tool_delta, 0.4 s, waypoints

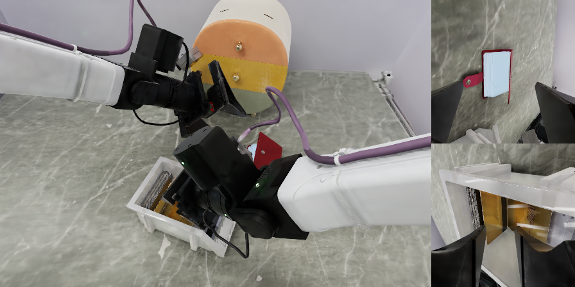R -62 446 252, -44 71 55, 69 66 -29, 39. L 30 401 420, 74 55 39, 64 -76 -14, 92. Camera 501, 2 75 66, 100 -3 0

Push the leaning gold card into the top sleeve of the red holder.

R499496499502499500500 L500500500500500500501
